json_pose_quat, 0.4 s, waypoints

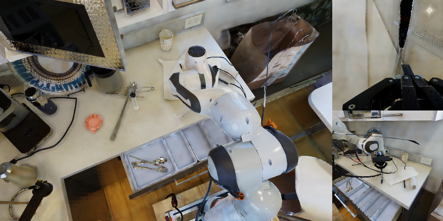R 582 -74 76, 2 -3 -100, -72 70 -4, 0. Camera 108 236 1030, 40 -15 -90, -35 -94 0
{"arm": {"position": [0.582, -0.074, 0.076], "rotation": [0.002, -0.389, 0.921, -0.019], "gripper": 0.000}}

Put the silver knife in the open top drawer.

{"arm": {"position": [0.589, -0.074, 0.014], "rotation": [0.001, -0.366, 0.930, 0.001], "gripper": 0.027}}
